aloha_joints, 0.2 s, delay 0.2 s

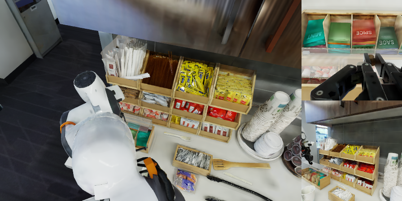R joints 24 14 12 -115 -18 139 44, 543 354 204, 25 0 -97, -5 100 -1, 16. Camera 128 22 947, 60 22 -77, 35 -94 1
[0.412, 0.238, 0.213, -2.002, -0.321, 2.427, 0.770, 0.18]

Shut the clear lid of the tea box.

[0.444, 0.229, 0.207, -2.232, -0.416, 2.629, 0.921, 0.00]
